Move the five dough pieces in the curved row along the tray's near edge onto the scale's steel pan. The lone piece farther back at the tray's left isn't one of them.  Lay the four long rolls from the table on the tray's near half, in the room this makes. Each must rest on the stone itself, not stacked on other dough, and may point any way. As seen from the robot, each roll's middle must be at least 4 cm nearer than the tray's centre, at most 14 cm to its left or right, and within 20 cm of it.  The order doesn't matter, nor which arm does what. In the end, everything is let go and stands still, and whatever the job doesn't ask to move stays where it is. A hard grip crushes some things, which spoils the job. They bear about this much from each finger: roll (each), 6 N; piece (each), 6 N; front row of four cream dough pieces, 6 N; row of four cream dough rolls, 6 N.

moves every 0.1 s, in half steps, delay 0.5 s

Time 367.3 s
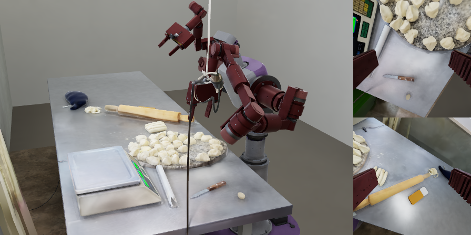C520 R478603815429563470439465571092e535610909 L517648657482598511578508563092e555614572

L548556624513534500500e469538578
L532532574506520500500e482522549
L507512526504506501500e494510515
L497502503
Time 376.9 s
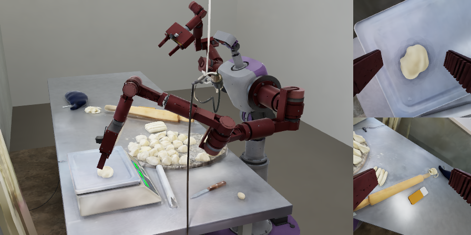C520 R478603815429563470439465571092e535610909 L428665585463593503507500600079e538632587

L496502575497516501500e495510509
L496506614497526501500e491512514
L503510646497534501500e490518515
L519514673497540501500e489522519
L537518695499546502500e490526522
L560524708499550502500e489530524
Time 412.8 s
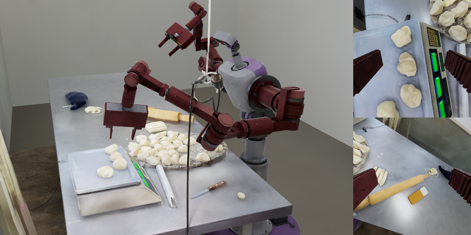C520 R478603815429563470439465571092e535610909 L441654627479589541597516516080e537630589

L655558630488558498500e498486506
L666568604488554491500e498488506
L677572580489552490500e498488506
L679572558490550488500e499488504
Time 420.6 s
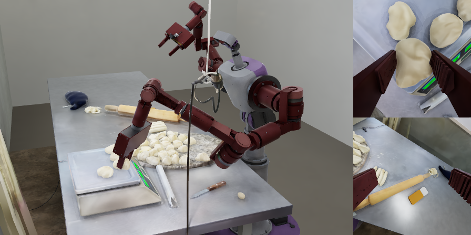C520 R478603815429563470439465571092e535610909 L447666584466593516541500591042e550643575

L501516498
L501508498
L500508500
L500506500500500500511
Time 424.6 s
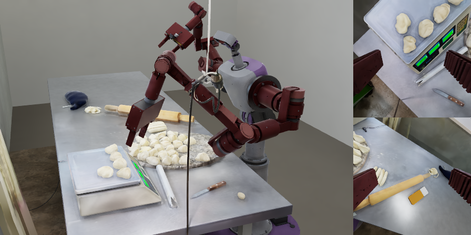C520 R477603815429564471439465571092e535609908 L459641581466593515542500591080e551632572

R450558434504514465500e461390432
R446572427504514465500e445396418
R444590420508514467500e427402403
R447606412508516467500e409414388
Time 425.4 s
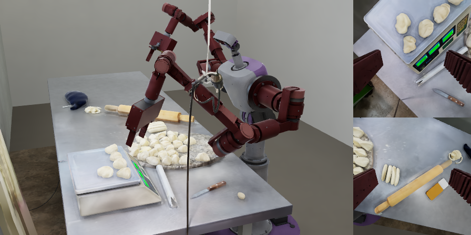C520 R460619793455588482442487581092e526573888 L459641581466593515542500591080e551632572

R501646422509510476500e401516376
R512634432508508479500e415528390
R520620441505506481500e429534403
R522600453504504484500e446534422
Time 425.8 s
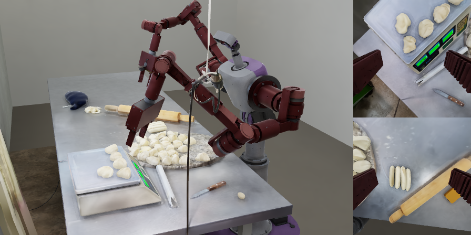C520 R451645774476597491450495586092e505561863 L459641581466593515542500591080e551632572

R520574465504502489500e462528441
R514544480502502494500e478518466
R507518494e492508488
hold
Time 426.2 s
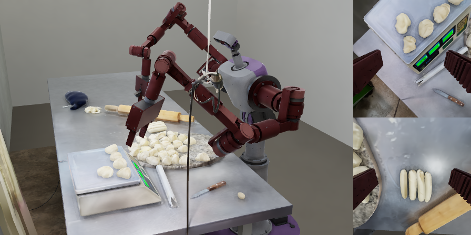C520 R451674757493600497456499590092e486563839 L459641581466593515542500591080e551632572

hold
hold
hold
R502508501500498500460
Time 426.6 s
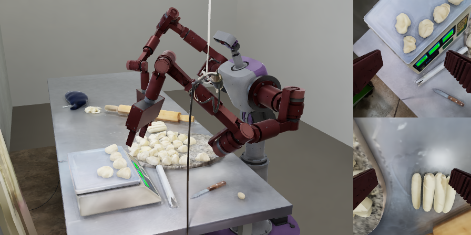C520 R455688751500600499458501591092e478568828 L459641581466593515542500591080e551632572

R504518501500498500460
R506522502500498500472
R508522503500498500485
R508522503500498500495
R506522502
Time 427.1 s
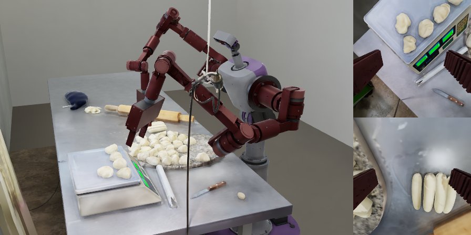C520 R455688751500600499458501591081e478568827 L459641581466593515542500591080e551632572

R504522500
R504522500501498498500
R504524501
R502524501
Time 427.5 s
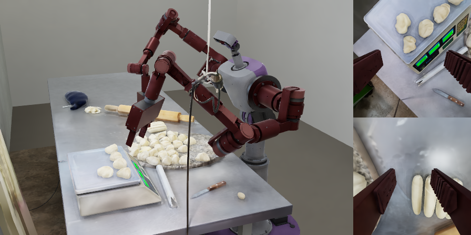C520 R456692751499600499457501590043e477570827 L459641581466593515542500591080e551632572

R502522501
R500522500
R499518502
R499512502
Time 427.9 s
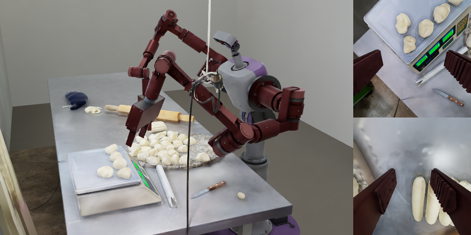C520 R457697751500600499456501590043e475571826 L459641581466593515542500591080e551632572

R506506502
R513502505
R517500506
R519500505
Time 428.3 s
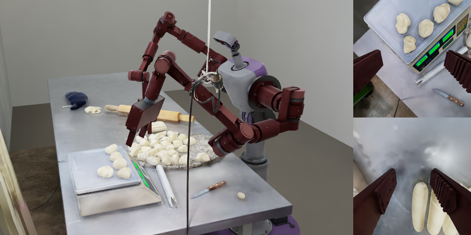C520 R457702751500600499456501590043e474573824 L459641581466593515542500591080e551632572

R521500506500498500500
R521500508500496500500
R520498510
R520498510
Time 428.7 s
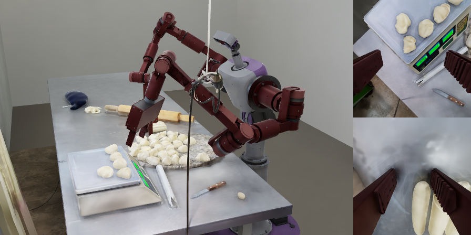C520 R459703752501600499456501590043e474573824 L459641581466593515542500591080e551632572

R520500510500498500500
R520500510
R520500510
R518500509500498500500
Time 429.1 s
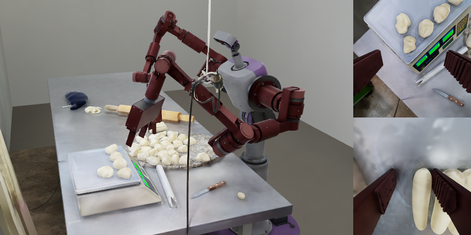C520 R463703753501600499454501589043e475572825 L459641581466593515542500591080e551632572

R518500509
R520500510
R516500508
R512500507500498500500
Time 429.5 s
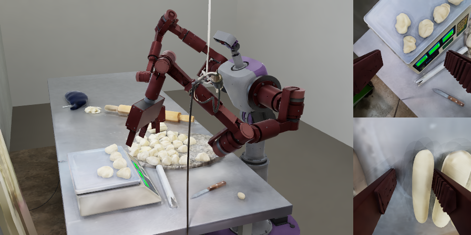C520 R468703755501600499453501588043e476570826 L459641581466593515542500591080e551632572

R507500505499498502476
R502500501500500500476
R500500500500500500492
hold
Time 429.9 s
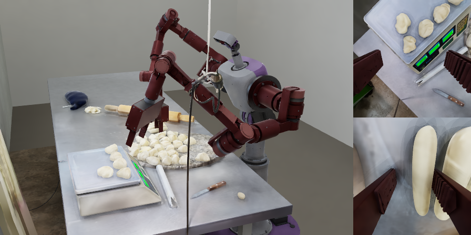C520 R472703757501600499452501588043e478569827 L459641581466593515542500591080e551632572

hold
hold
R500494500
R500488500
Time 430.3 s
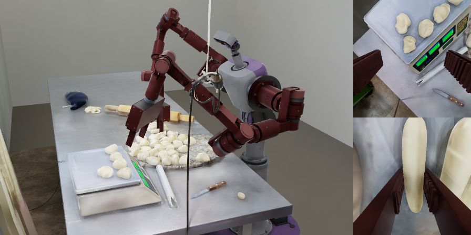C520 R473703758500600499452501588021e478568828 L459641581466593515542500591080e551632572

R500480500
R500474500
R500474500
R500474500
R498474499
R500476500
R500474500
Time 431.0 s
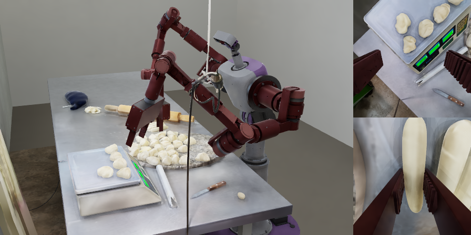C520 R473701758500600499452501588021e479567829 L459641581466593515542500591080e551632572

R500474500
R501474498
R498474499
R498474499
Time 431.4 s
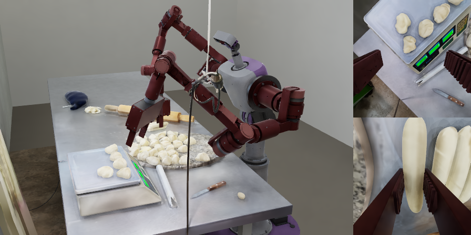C520 R473695759500600499452500588021e482565831 L459641581466593515542500591080e551632572

R500474500
R500486500
hold
hold
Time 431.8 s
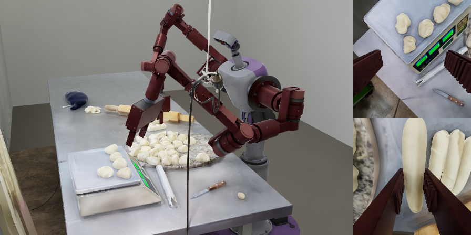C520 R473690759500600500452500588021e484563834 L459641581466593515542500591080e551632572

hold
R500498489502498501500e499500487
R497494456503490503500e491498454
R500492413504478506500e487498414
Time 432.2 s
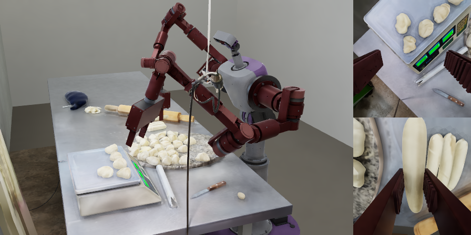C520 R473686759500600499452500588021e486562835 L459641581466593515542500591080e551632572

R514494375504470508500e488504378
R539498344504466508500e493512352
R572504324503460503500e502524334
R605514319501458498500e513538332
R632520329500460496500e526546339
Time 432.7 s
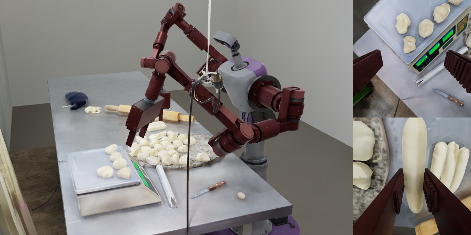C520 R473684752498600501447498585021e485562827 L459641581466593515542500591080e551632572

R651522347500462494500e536552351
R648520378501468492500e539550376
R621518415499476491500e535542411
R578512452500486496500e523526449
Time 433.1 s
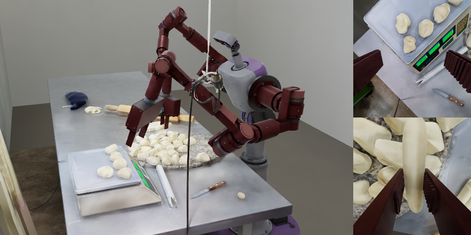C520 R483684717494600501426495568021e484566797 L459641581466593515542500591080e551632572

R530504483e510510480
R505502498
hold
hold
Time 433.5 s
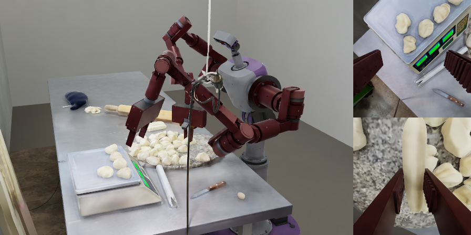C520 R513688687499600500412499547021e490575769 L459641581466593515542500591080e551632572

hold
R501510503
R501518503
R501520503
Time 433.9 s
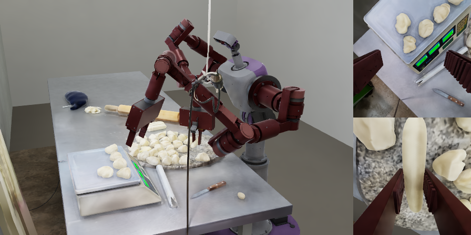C520 R520689683500600500409500543021e493578763 L459641581466593515542500591080e551632572

R502522501e475532499
R502522501e471540498
R502522501
R502522501
R500522500
R500516500e478532501
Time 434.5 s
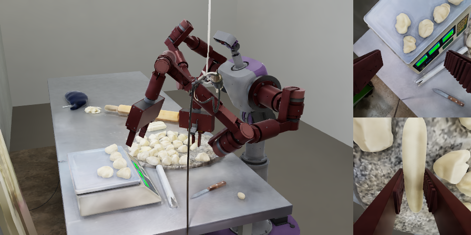C520 R519692683500600499410500543021e492580762 L459641581466593515542500591080e551632572

R500510500e476534502
R502506501499500497510
R502502501500500500510
hold
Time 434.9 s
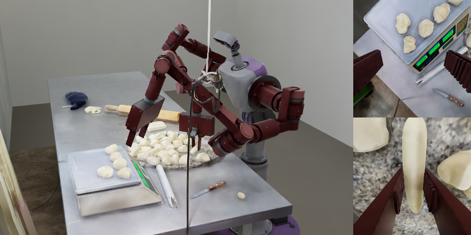C520 R520696683500600499410500543021e488585762 L459641581466593515542500591080e551632572

hold
hold
hold
R500492500
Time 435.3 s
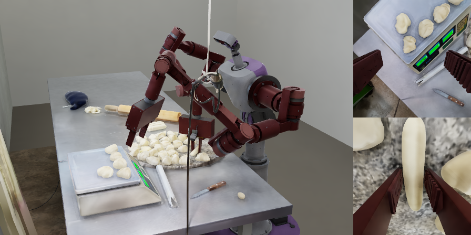C520 R520699684500600499410501543029e485590761 L459641581466593515542500591080e551632572

R500486500
R500482500
R500480500e484512509
R500478500e482516508
R500478500
R500478500
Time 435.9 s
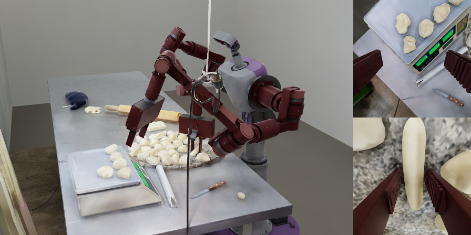C520 R520698684500600500410500543030e485590762 L459641581466593515542500591080e551632572

R500478500
R500476500500500500540e491506507
R498476499500500500540e489510507
R501488498499500497526
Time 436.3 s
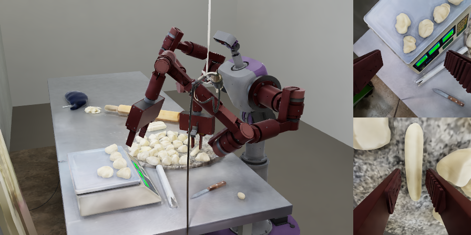C520 R520694684500600500410500543030e484591763 L459641581466593515542500591080e551632572

R501498498500500500509
hold
hold
hold
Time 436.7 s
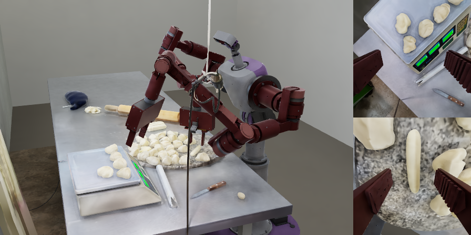C520 R520688684500600500410500543062e483590764 L459641581466593515542500591080e551632572

hold
R488500508e494496511
R457498529499506502500e483486534
R419494557500516506500e470472564
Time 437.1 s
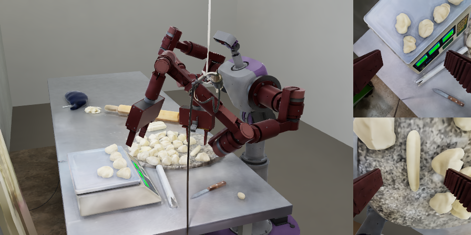C520 R520688684500600500410500543079e482590765 L459641581466593515541500591080e551632572

R390490585501522509500e464462591
R374488615503526510500e463456618
R371488642503530510500e469454642
R382488663502532507500e478454663
R406490674499536504500e491460674
R430494677498538499500e506470679
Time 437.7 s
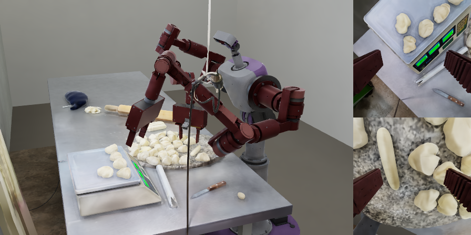C520 R508687692497600500413498550079e478587775 L459641581466593515541500591080e551632572

R462502667497534497500e518484671
R487506651496530494500e528496660
R508510629495526492500e535504641
R521512599495522492500e535508613
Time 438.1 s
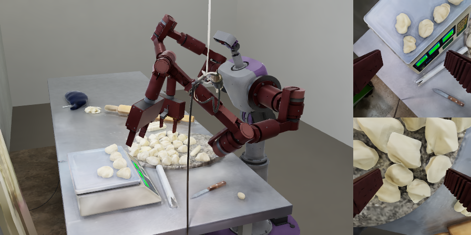C520 R482685724491600503427492568079e473578805 L459641581466593515541500591080e551632572

R523510570494518493500e528512585
R515506540497510497500e518508549
R505502515e506504517
hold
